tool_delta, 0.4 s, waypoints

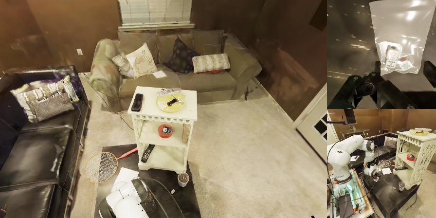R -231 1486 419, -9 97 23, -93 0 -36, 67. Camera 1512, 0 71 70, 100 -1 0

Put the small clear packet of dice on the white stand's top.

R501501508501500503501
